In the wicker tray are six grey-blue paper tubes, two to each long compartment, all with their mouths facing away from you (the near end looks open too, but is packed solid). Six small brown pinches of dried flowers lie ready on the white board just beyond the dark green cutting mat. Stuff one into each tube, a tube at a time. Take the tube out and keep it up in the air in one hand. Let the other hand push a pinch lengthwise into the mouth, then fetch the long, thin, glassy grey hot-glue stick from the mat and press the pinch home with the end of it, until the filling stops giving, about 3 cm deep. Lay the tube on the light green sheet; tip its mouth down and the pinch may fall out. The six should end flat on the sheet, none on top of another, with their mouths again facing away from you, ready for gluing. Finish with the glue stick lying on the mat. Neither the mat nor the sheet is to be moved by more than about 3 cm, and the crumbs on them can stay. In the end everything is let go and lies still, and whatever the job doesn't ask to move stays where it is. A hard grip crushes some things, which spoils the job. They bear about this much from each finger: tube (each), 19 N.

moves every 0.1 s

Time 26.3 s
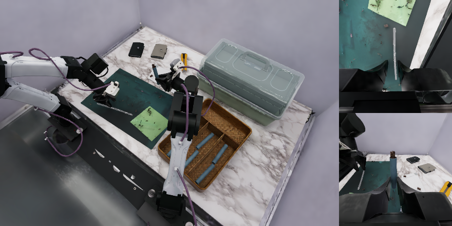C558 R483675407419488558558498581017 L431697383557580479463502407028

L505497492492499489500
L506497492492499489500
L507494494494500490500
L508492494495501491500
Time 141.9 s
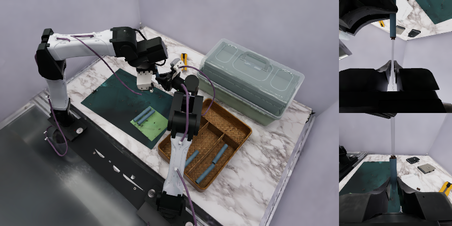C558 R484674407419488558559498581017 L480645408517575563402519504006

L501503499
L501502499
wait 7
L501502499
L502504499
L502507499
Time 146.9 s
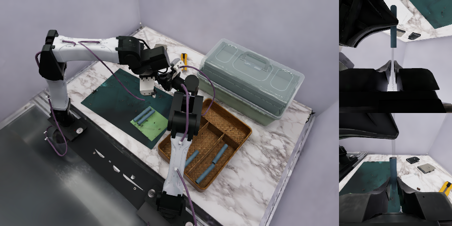C558 R484674408419488558559498581017 L481651407518575564402519504006

L488464504
R500502500 L484457506
R500504500496500500500 L481450509
R499508495490505500500 L475455514498495496495
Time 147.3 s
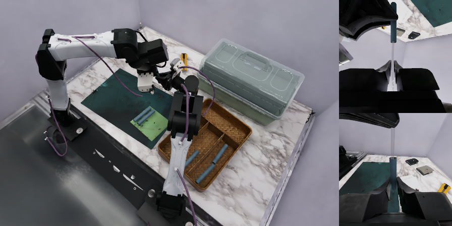C558 R484673407419487558559495581017 L480645407518577561402520504006

R498510490484511500500 L471463517494490492495
R497511485480516499500 L467476517490485488495
R496504486480519498500 L465482514488482485495
R498504489481521497500 L466486508487481481495
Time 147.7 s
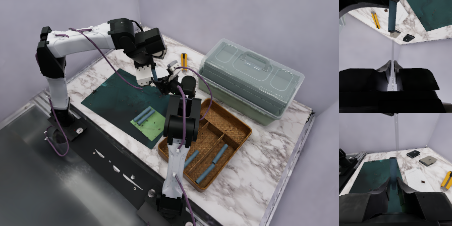C558 R482675402426497568567508573017 L475645412515582555404525489006

R500512488479522497500 L466490503487481480495
R502520487476523498500 L467498501486480479495
R503523486475523498500 L472502501487480478495
R503522485475523497500 L476504501487479478495
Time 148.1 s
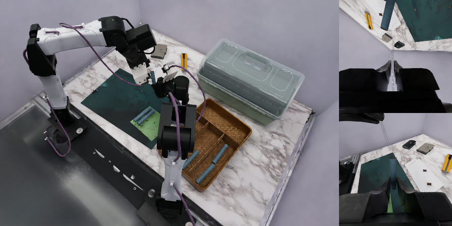C558 R480677397441512579580519557017 L466651412516588545411533468006

R503520483476523497500 L478504501487479477495
R503519481476523497500 L481502501487479476495
R503520480475523498500 L481503501487479476495
R504521479475523499500 L482502501487479476495
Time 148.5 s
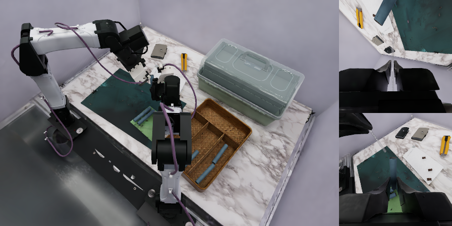C558 R479679393457530585590525537017 L459659411520591535425538446006

R504522478474524499500 L483503501488479476495
R504522476474524499500 L485503501488480476495
R504521475474524499500 L486504501488480476495
R505518476475524499500 L488503501488480476495
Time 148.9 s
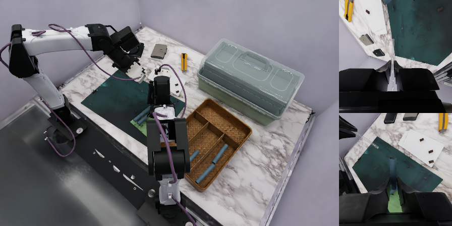C558 R477684386474550583595529513017 L452668411527592527443538427006

R505513478477524498500 L488503502488480476495
R505507482478524498500 L490504502488480476495
R504503482479524498500 L490504502488480476495
R504502481479524498500 L491504502488480476495
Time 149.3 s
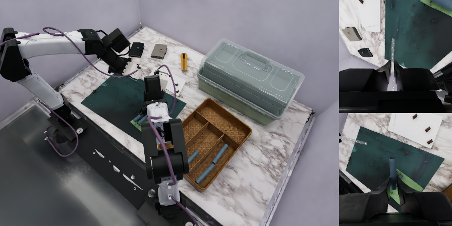C558 R476687381490567574596527488017 L446676410536591520465533412006

R505505479479524498500 L492503502488481475495
R504508477478524498500 L493503502488481475495
R504512475477524497500 L494503503488481475495
R504516474475524497500 L496503503489481476495
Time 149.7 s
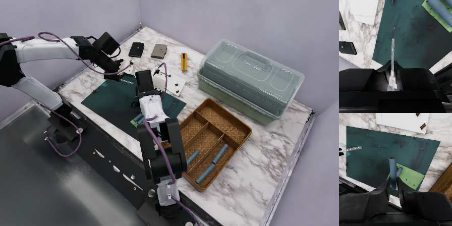C558 R475686376503578563591524467017 L439684409546588514488522403006

R504520472474524496500 L496503504489482476495
R505522470473524496500 L497503504489482476495
R505520470474524495500 L497502505490483477495
R506516474480519495500 L502495506494488480495
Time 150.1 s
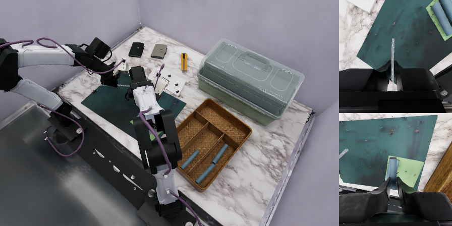C558 R474689371513589544583514446017 L434692408555583511510507401006

R507517477484515495500 L506493507498491483495
R507517480487511495500 L509492508500494486495
R507516485489509495500 L507494508501495487495
R505515489490508496500 L505494509502496489495
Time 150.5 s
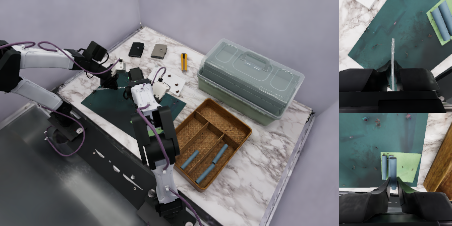C558 R474693367518593533577507437017 L433696408561579511518500402006

R504513491492507496500 L505493509502496490495
R504511492493506496500 L505493509503497491495
R504510493493505496500 L505493509502497492495
R504510493493505496500 L504495508502497493495
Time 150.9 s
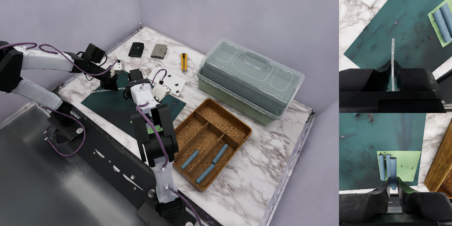C558 R474695365519594528575505434017 L433698408564576512521498402006

R504510493493505496500 L504495508502497493495
R504509493494504496500 L504493508502498494495
R504507494495503496500 L504491508503498495495
R504505495495502496500 L505488509503499495495
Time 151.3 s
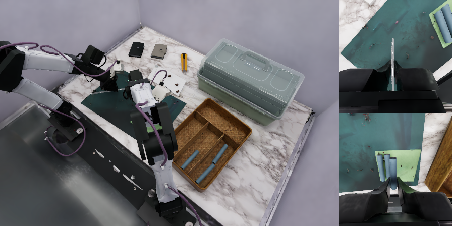C558 R474696365520594526573503432017 L433699408565575512522497403006

R504504495496501496500 L505488508503499496495
R504504495496501496500 L504489507503500496495
R505505495496501496500 L504489508503499496495
R504504496496501496500 L504489507503500496495
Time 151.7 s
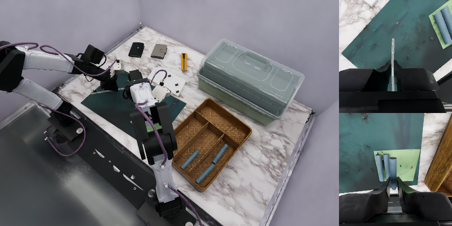C558 R474697364521595524573501431017 L433699409566574513523496403006

R504503497497501497500 L504490506503500497495
R503501498 L504491505503500498495
R502500498 L504491504503500498495
L503493504
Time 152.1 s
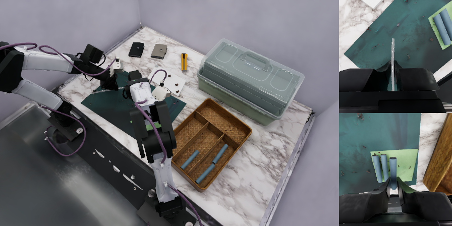C558 R475697364524595522572498431017 L433698409567573514523497403006

L503494504
L502497503
L502498502
L501499501
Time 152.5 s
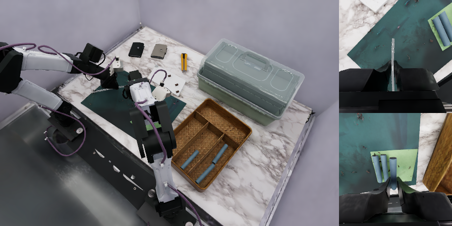C558 R475697364524595522572497431017 L434697410568572515523498403006

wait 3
R499506499 L500508500
R499511498 L500514500
R499515497 L499518500
R500515496 L497520497
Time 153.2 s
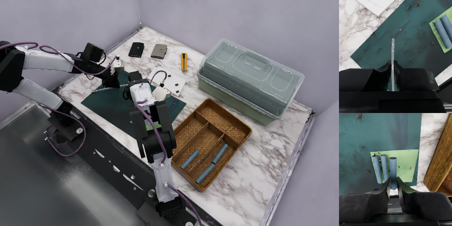C558 R475699363524595522572498431017 L436697412569570516523500403006

R500515497 L494522494498500502495
R499514499 L493523492497500503495
R499516499 L493524491497500503495
R500517498 L493523491496500503495
